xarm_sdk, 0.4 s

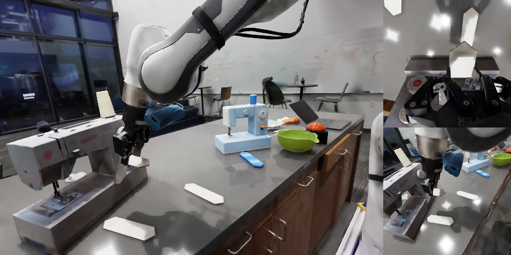R 530 301 206, 32 14 -94, -43 90 -1, 49. Camera 31 491 414, 74 -63 -25, -66 -75 -7
arm.set_servo_cartesian([530.0, 301.3, 206.2, -179.3, 20.5, -154.1])
arm.set_gripper_position(472)

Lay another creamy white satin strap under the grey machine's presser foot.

arm.set_servo_cartesian([570.8, 415.4, 205.7, -179.8, 21.0, -153.4])
arm.set_gripper_position(91)
